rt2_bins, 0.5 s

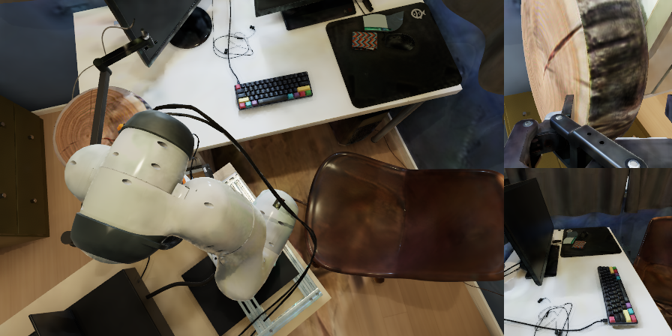R 439 208 68, 87 7 -48, -48 -3 -87, 88. Camera 2 -11 1046, 21 -12 -97, -59 -81 -3

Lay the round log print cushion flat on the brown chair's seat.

0 155 124 115 129 111 127 0
